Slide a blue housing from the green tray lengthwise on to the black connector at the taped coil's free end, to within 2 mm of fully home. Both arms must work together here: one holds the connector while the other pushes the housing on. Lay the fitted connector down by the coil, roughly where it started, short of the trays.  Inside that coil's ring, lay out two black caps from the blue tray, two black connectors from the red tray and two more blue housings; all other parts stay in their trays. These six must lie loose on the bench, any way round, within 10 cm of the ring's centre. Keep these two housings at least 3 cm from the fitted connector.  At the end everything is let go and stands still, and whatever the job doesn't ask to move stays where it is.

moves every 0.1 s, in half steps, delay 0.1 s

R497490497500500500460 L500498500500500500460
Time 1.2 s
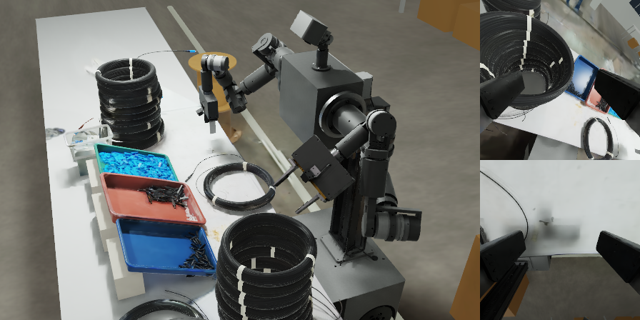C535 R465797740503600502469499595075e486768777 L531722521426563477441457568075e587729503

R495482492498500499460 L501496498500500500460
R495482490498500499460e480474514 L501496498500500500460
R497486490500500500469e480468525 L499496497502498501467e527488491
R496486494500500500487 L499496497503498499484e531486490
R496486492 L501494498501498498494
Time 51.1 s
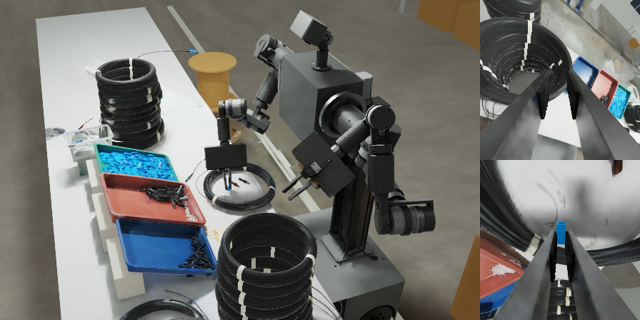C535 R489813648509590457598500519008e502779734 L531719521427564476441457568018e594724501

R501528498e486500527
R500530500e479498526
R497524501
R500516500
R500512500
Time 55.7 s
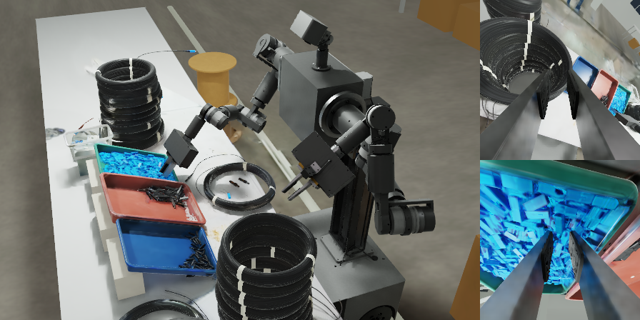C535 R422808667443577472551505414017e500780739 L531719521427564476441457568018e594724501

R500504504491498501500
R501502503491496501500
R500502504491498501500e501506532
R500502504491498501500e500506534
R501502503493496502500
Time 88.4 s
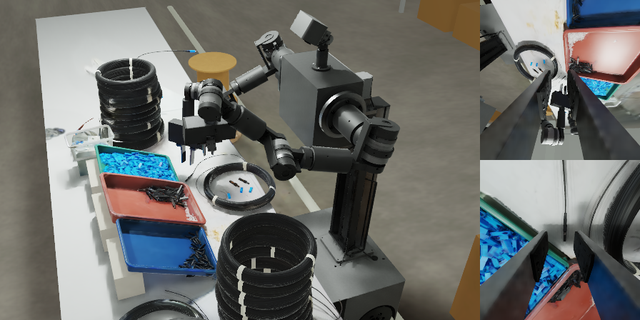C535 R446805682495599489591500458029e473755748 L473737597490592537403500474018e528718570

hold
L489514494500496500500e500510496
L463552478501482503500e500540487
L436598459502466505500e505578476
L426642440502456505500e514608469
L432672432500452504500e527626467
L447688431499452504500e541632470
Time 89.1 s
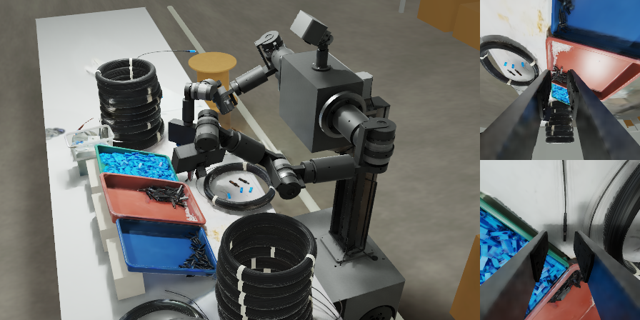C535 R446805682495599489591500458029e473755748 L457770584473591531419497441018e532737565

L470688442497460503500e554628475
L493668455497468503500e559612479
L506626472499476502500e552584487
L507576486499486502500e534548494
L506532496e516520497
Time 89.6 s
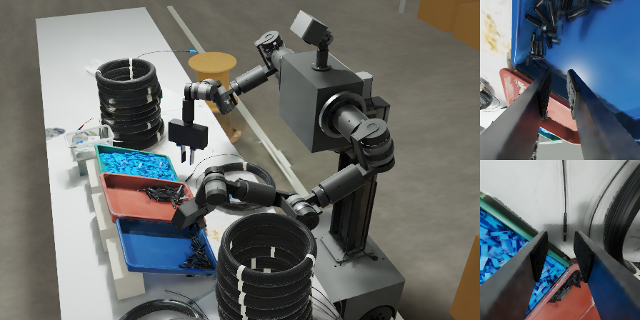C535 R446805682495599489591500458029e473755748 L455803575465591523435494424018e542760560

L503506499
hold
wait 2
L499512502497494501500e503508510
L498534506492478505500e520536531
L500550511487462512500e544562555
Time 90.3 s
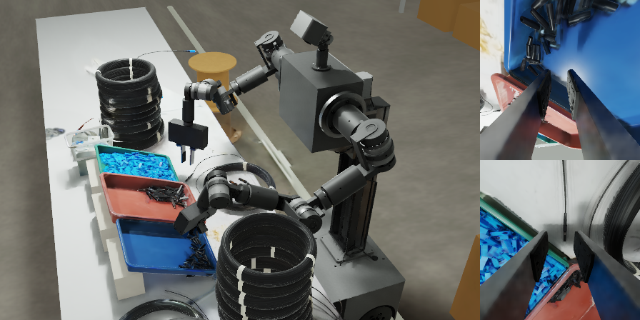C535 R446805682495599489591500458029e473755748 L455806575461591517442490419018e546765563

L504544512489454519500e558570567
L509526510494456521500e559560565
L511512504497470514500e542536543
L506504502499490504500e515512516
hold
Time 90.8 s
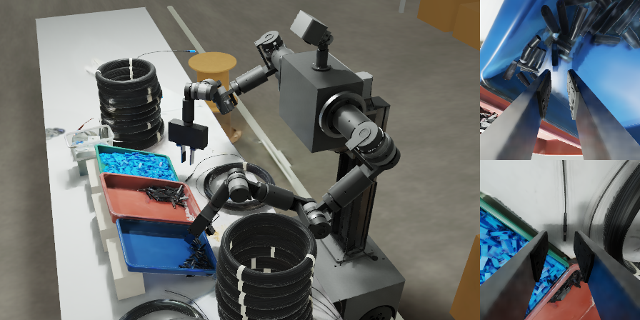C535 R446805682495599489591500458029e473755748 L456812577447585498471480406018e557777575

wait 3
L500502500
L499504502
L497504501
L497504501
hold
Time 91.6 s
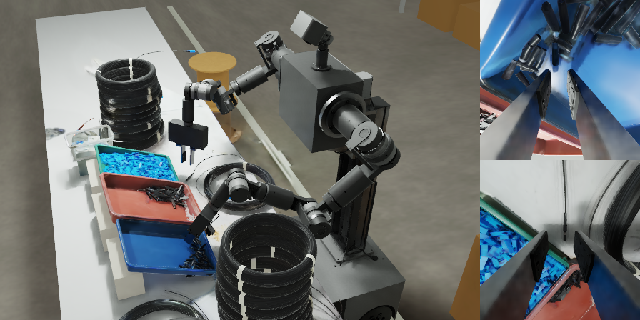C535 R446805682495599489591500458029e473755748 L456812577447585498471480406018e557777575

L500502500
L500504500
L500506500
L498504499
L498504499
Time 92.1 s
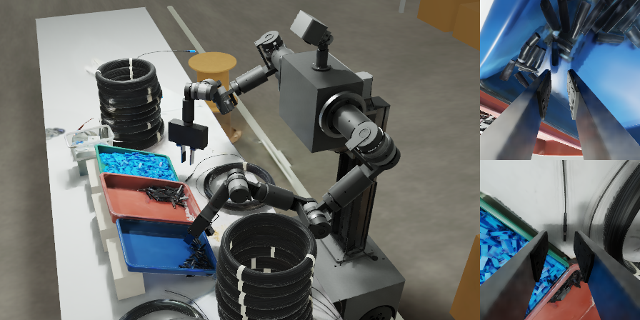C535 R446805682495599489591500458029e473755748 L456813577447585498471480406018e557777575

L500504500
L500506500e504504489
L501506498e504504489
L501504498
L500504500
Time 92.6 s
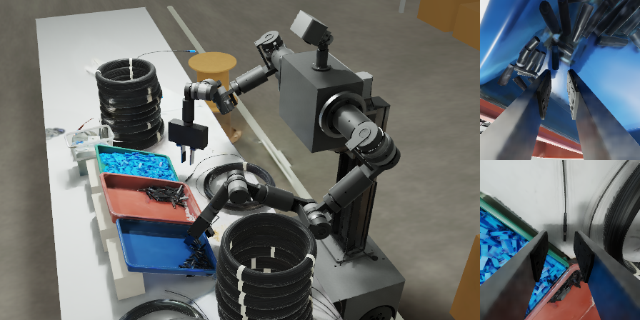C535 R446805682495599489591500458029e473755748 L456814577447585497471479407018e557778574

L498506499
L498504499
L501504498
L501506498
L500506500
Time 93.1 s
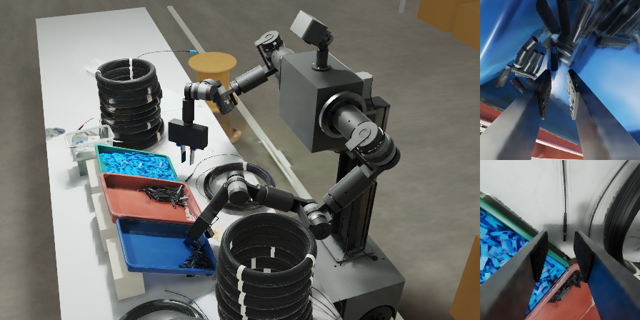C535 R446805682495599489591500458029e473755748 L455815576447585497471479406018e557778574

L500504500
L500504500
L498506499
L499506497
L500500500
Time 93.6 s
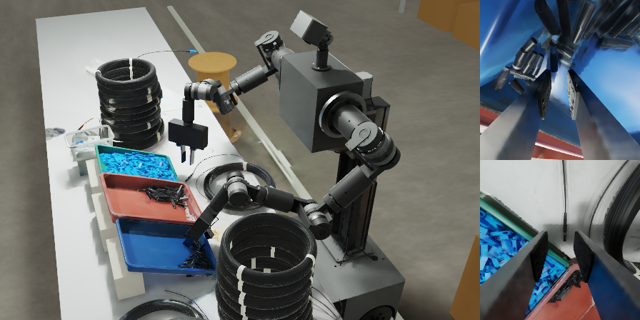C535 R446805682495599489591500458029e473755748 L455816576447584498472479406018e558778574

L500500500
L502500501
L503498499
hold
hold
hold
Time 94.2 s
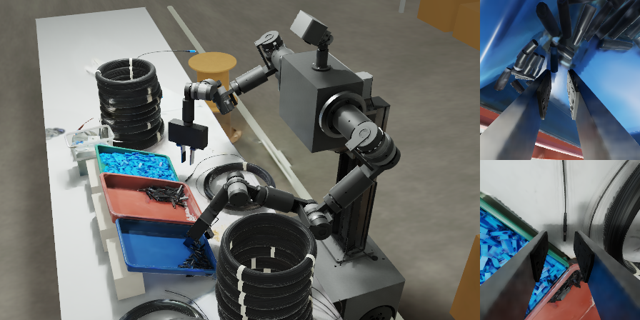C535 R446805682495599489591500458029e473755748 L455816576447585498471480406018e558778574

hold
L505502498
L510500497
L507500498
L505502498
L503502497
hold
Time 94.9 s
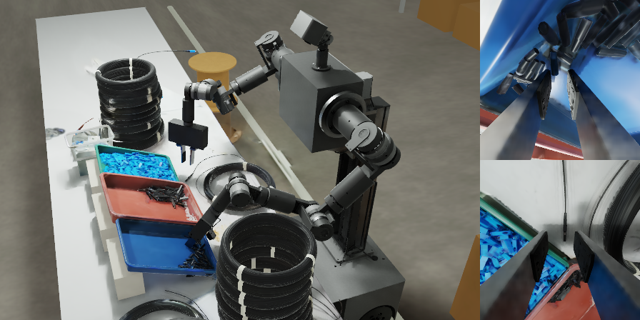C535 R446805682495599489591500458029e473755748 L457816575447585497471479406018e559779574

hold
L500500500500500500488
L500500500500500500488
hold
hold
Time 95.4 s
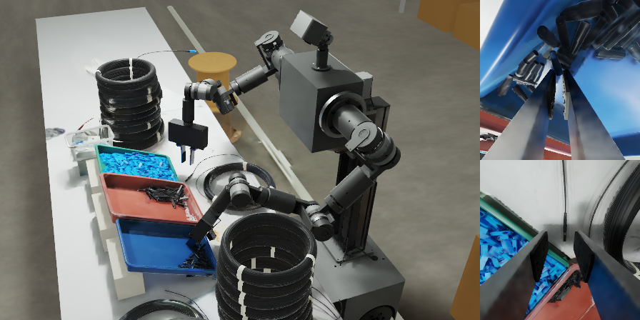C535 R446805682495599489591500458029e473755748 L457816575447585497471479406007e559779573

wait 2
L501482498
L500464500
L500476500
L500494500
hold
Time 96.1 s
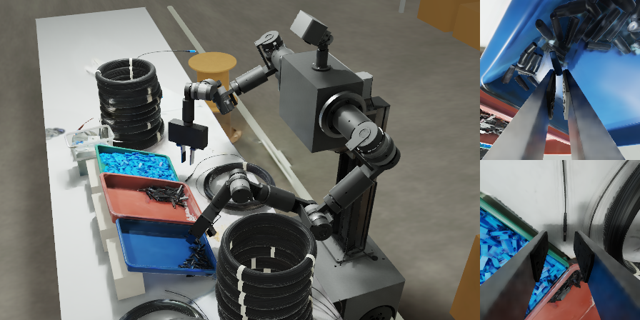C535 R446805682495599489591500458029e473755748 L457812575447585497471479407007e556777573

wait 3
L506464502
L511428504
L511416504
L511418504
L506454502
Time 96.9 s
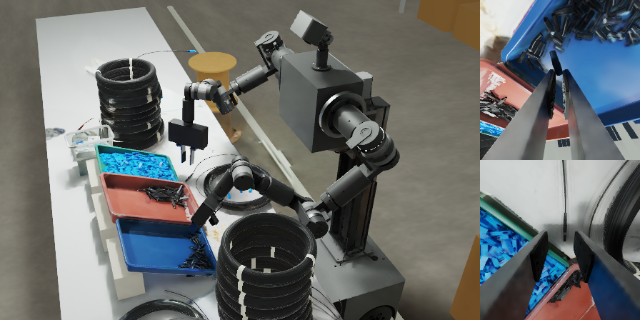C535 R446805682495599489591500458029e473755748 L460796576448585498471479407007e553774573

L502486501
hold
hold
hold
L504504523501504498500e500502504
L515514585504516495500e500502517
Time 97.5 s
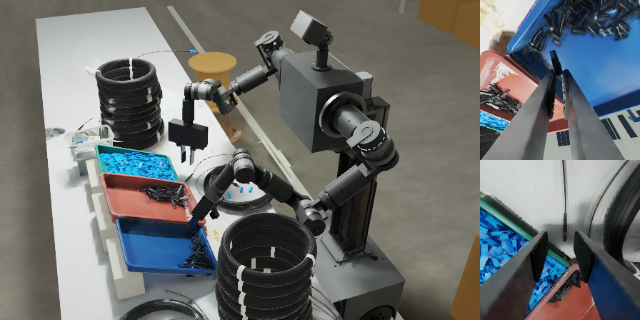C535 R446805682495599489591500458029e473755748 L460794578448585498470479407007e551773574

L539524658506530489500e501504530
L572534706506540483500e501504543
L607540728507548477500e503504550
L637542717503550474500e504502553
L654544688497546473500e505502549
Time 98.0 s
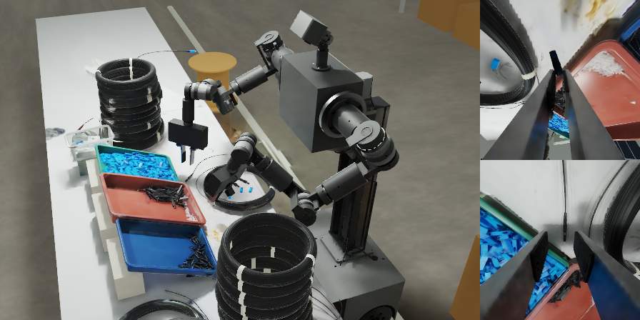C535 R446805682495599489591500458029e473755748 L487805635470593520433494426007e552774584

L648538641493540478500e506500541
L621530594494532483500e506502530
L577518550496520488500e504500518
L530506518500506496500e502500507
L505500504
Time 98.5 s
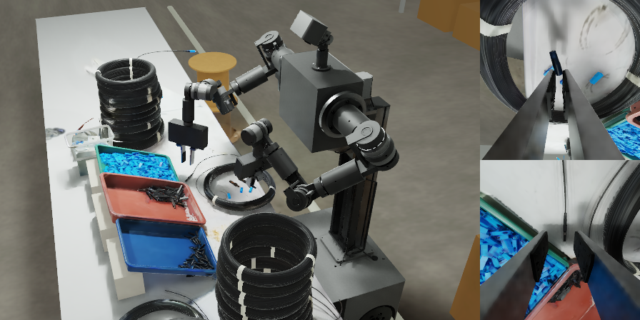C535 R446805682495599489591500458029e473755748 L509810653485597521419500442007e554774591

hold
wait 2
L498518499e509508499
L500550500e528522500
L502556501e532524501
L503528499e515512501
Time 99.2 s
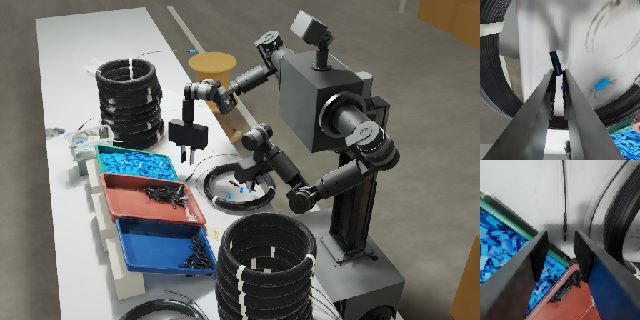C535 R446805682495599489591500458029e473755748 L509818653485596522419501441007e556776591

L500506500
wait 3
L500502500
L500504500
L500504500
L502504501
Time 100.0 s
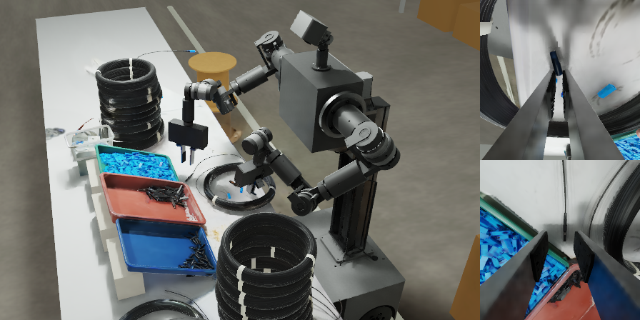C535 R446805682495599489591500458029e473755748 L509819653485596522419501441007e557777591

L500504500e487494484
L500504500e485494482
L500504500
L499504497
L500504500
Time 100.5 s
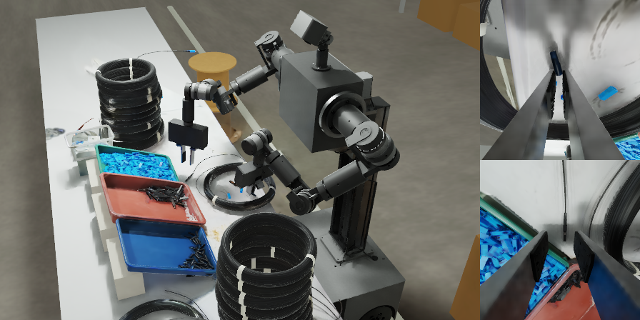C535 R446805682495599489591500458029e473755748 L509820653484596521419500441007e556777589

L500506500
L500506500e490494488
Le486492486
hold
hold
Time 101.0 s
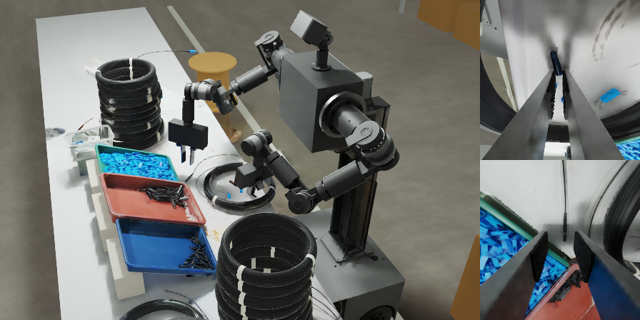C535 R446805682495599489591500458029e473755748 L509821653485596522419500442007e555777587

hold
hold
L500500500500500500510
L500500500500500500510
hold
hold
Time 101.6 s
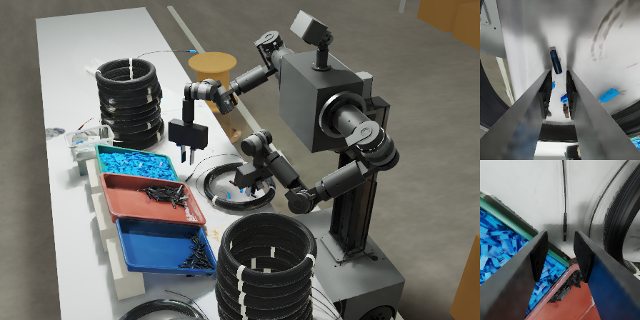C535 R446805682495599489591500458029e473755748 L509821653484596521419500441015e554775587

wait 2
L500460500
L500420500
L499404502
L499408502
L497446501
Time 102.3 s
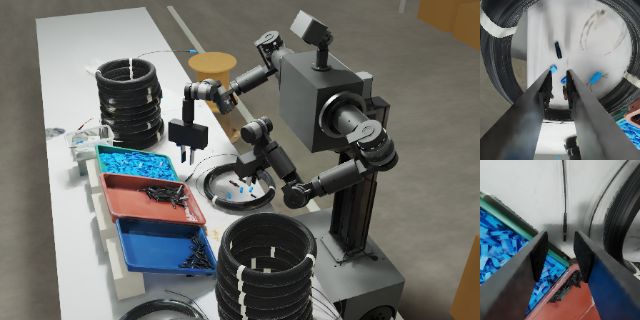C535 R446805682495599489591500458029e473755748 L509802653485596521419500441015e549770589

L500486500e486488493
Le491494490
hold
hold
L473502486502488501500e499500491
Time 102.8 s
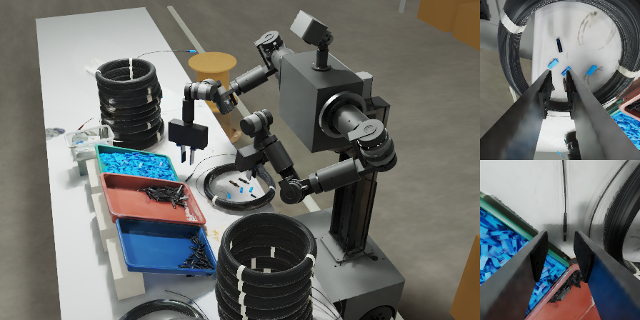C535 R446805682495599489591500458029e473755748 L509802653485596521420501440015e546768586

L405504435507454505500e496502464
L329506357511412511500e497506433
L290504272513386518500e499504410
L292502188510374525500e508504394
L387500300505426515500e507502436
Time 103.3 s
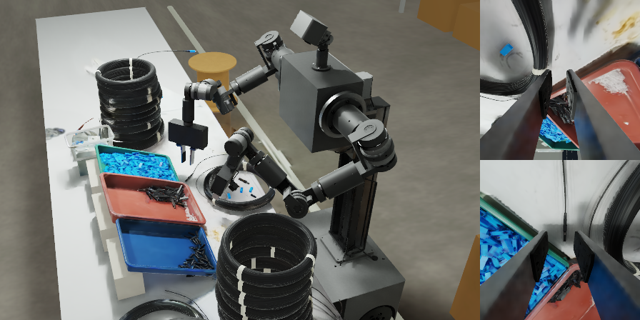C535 R446805682495599489591500458029e473755748 L467802606459591507489503401015e546768574

L422494281503428516500e510498440
L419484190502402524500e516494418
L460490293499440515500e512496445
L486488343498458512500e510496461
L491486358498460512500e509496465
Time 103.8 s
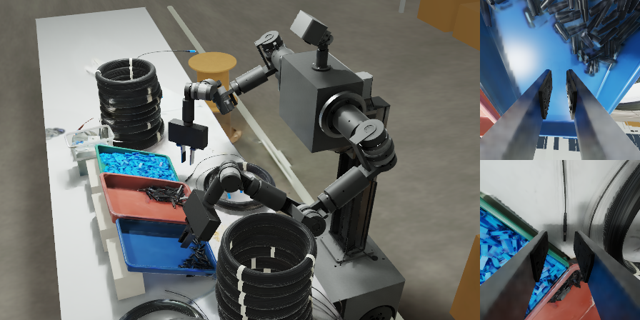C535 R446805682495599489591500458029e473755748 L452800552450585481546507411016e549768558

L499492423498480506500e505498481
L498498489
hold
hold
hold
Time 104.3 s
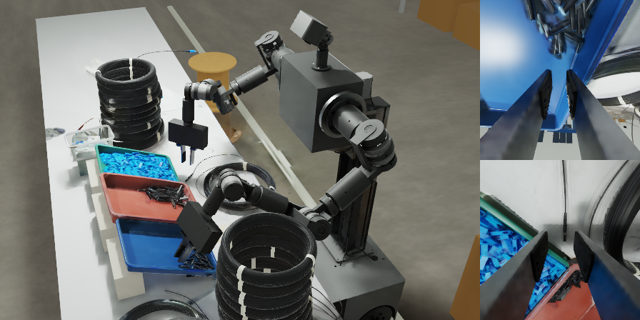C535 R446805682495599489591500458029e473755748 L453799542450583475554507416016e550768555

L500512500e506506500
L504540500e516518502
L506546500e520520503
L504522501e510510502
L500504500
hold
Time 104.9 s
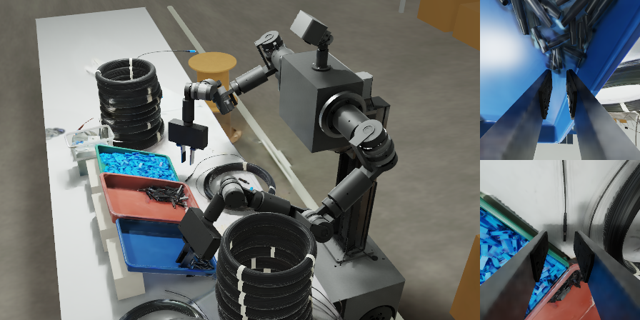C535 R446805682495599489591500458029e473755748 L453806542450583475553507416016e553770555

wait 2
L500502500
L498504499
L499504497
hold
L500504500
L500506500
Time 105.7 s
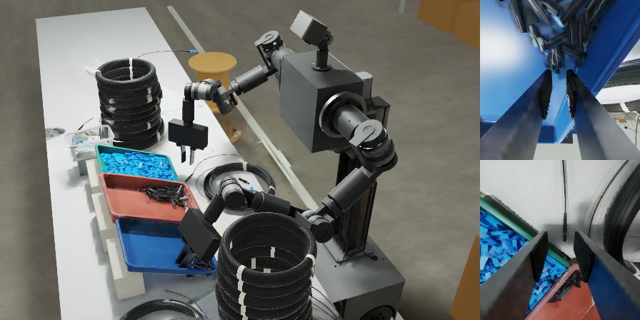C535 R446805682495599489591500458029e473755748 L453807542450583475554507416016e553770555

L500506500
L500506500
L500506500
L500504500
L500504500
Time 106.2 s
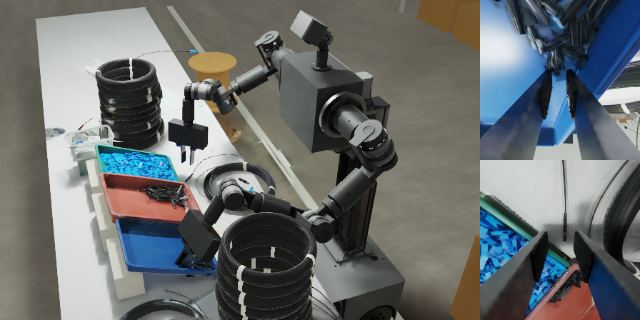C535 R446805682495599489591500458029e473755748 L453808541450583475554507416016e553771555

L500506500
L500506500
L500504500
L500504500
L499506502
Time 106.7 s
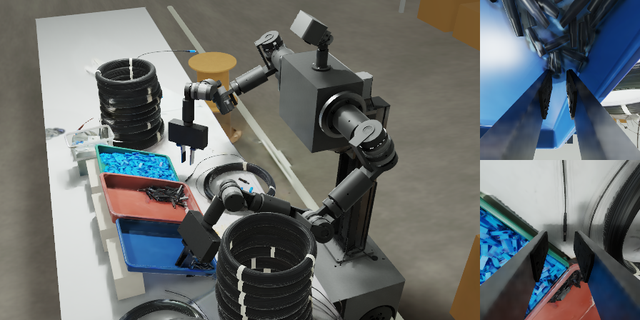C535 R446805682495599489591500458029e473755748 L453809541450583475554507416016e553771555

L499506502
L500506500
L500506500
L500504500
L500500500
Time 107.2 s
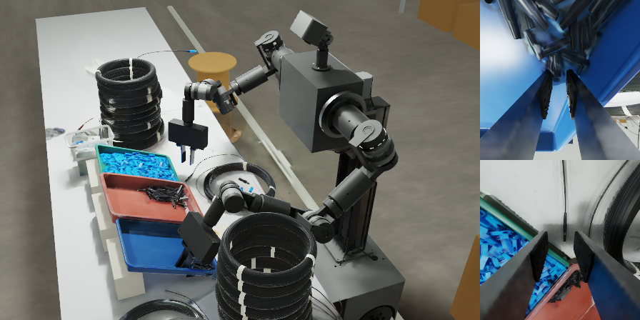C535 R446805682495599489591500458029e473755748 L453810541450583475554507416016e554771556

hold
hold
hold
L500502500500500500490
L500500500500500500490
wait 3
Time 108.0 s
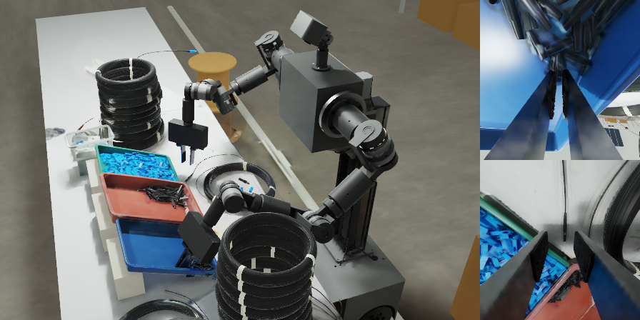C535 R446805682495599489591500458029e473755748 L452810542450583476553508416006e553771556

hold
L500482500500500500506
L500464500
L498474499
L498494499
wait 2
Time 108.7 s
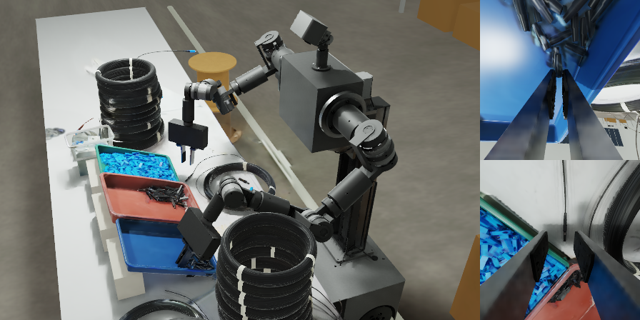C535 R446805682495599489591500458029e473755748 L453805542450583475554507416006e551769555

L506464502
L511430504
L511416504
L511418504
L506454502
L500486500
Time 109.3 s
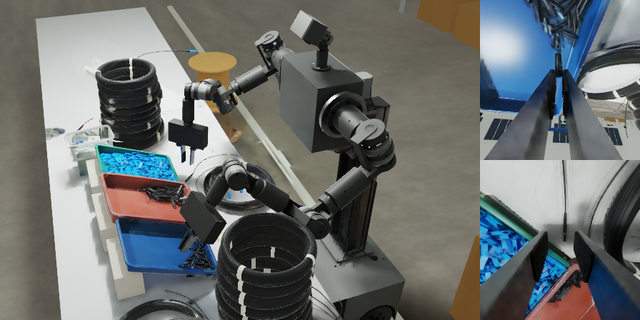C535 R446805682495599489591500458029e473755748 L455788542450583475554508416006e548766555

hold
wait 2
L506516551503504497500e500508517
L530554678514516490500e504528559
L578586813526530482500e513548607
L558554705516520487500e511530573
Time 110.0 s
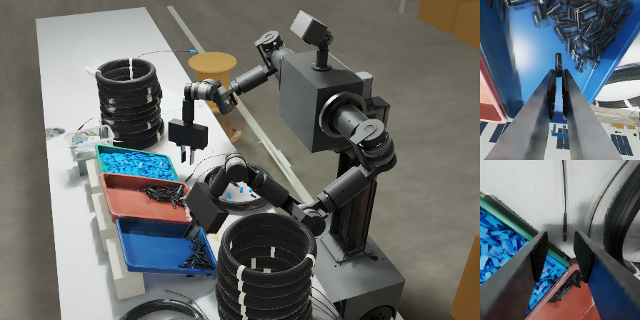C535 R446805682495599489591500458029e473755748 L463799578454588489545513412006e549769564

L598542731518522485500e519528586
L669540819527530480500e535534624
L620522709516524485500e525520582
L604502645513518488500e521510563
L603496635512516490500e524508560
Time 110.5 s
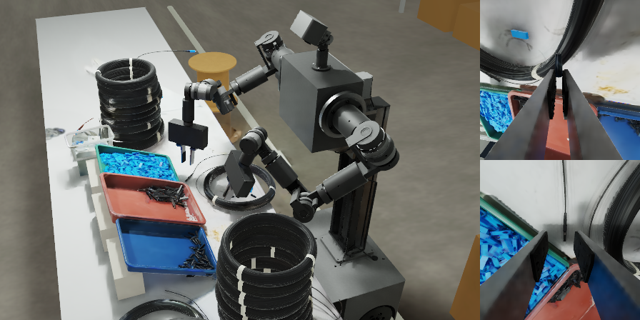C535 R446805682495599489591500458029e473755748 L492805634466593511530522407006e554776585

L555496570506510496500e513504533
L509498510
hold
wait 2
L502512501
L502524501
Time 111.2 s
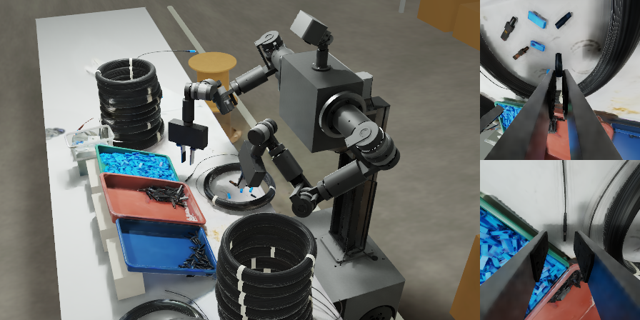C535 R446805682495599489591500458029e473755748 L500806643469594516526524407006e557777591

L500528500
L500528500e502506477
L500522500e496502475
L498524499
L500526500
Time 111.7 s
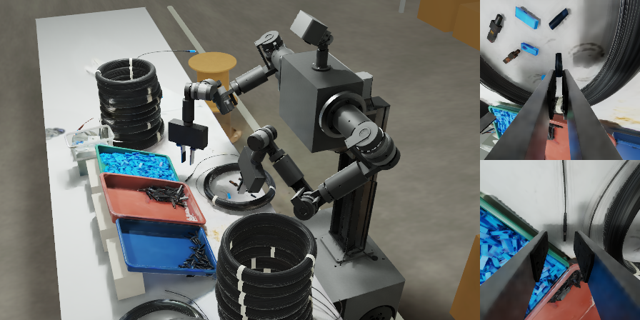C535 R446805682495599489591500458029e473755748 L500812643469594516526524407006e558779587

L500528500
L500528500
L500522500e499504480
L500516500e495500479
L500512500
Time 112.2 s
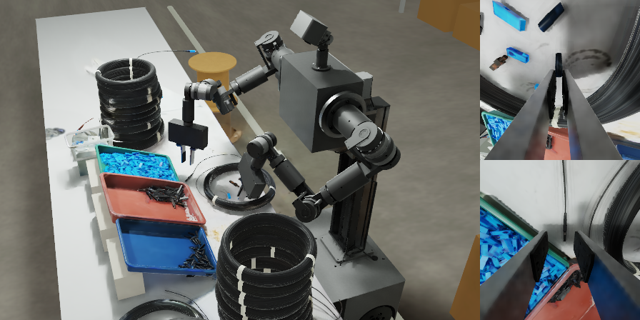C535 R446805682495599489591500458029e473755748 L500819643469594516526524407006e560780585

L500506500502500501514
L500502500502500501510
hold
hold
hold
